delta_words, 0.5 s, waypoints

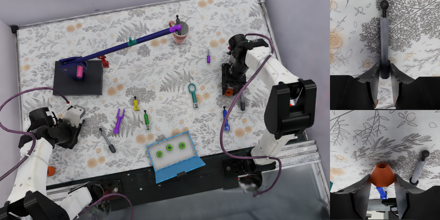R 262 860 240, -2 99 -14, 100 1 -8, 38. L -370 864 41, 8 98 19, 93 0 -37, 18. Camera 883, 0 98 18, 100 0 0

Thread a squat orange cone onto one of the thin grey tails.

R left 21 up 35 near 1 tipaway 6 ccw 2 tipleft 5 close 38 L right 37 up 39 away 8 tipaway 7 cw 2 tipright 9 close 18
